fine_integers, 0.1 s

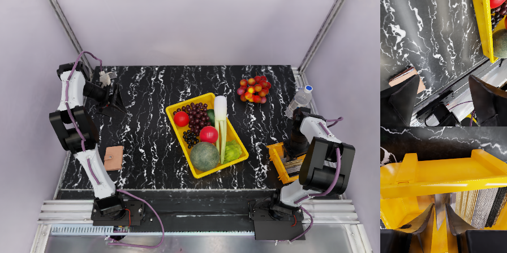R 204 -387 47, -11 -27 -96, -95 -25 18, 14. L 367 323 160, 10 -58 -81, -11 -81 57, 71. Camera -172 14 963, 50 1 -86, 0 -100 -1
20415,-38696,4696,22747,-17188,1038,1416,36716,32273,16041,25147,-990,1682,7125

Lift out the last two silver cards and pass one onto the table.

20941,-38679,4908,22951,-17299,1535,1346,36729,32260,16034,25135,-984,1680,7194
